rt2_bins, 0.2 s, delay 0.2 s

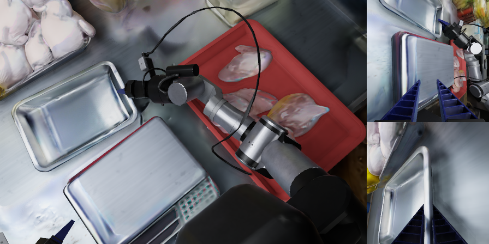R 636 -88 28, 72 48 -50, -11 -63 -77, 13. L 325 230 212, 43 -68 -60, 2 -66 76, 32. Camera 141 23 1026, 26 -20 -94, -61 -79 0

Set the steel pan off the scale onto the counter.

0 128 128 128 128 128 128 255 128 128 128 128 128 128 175
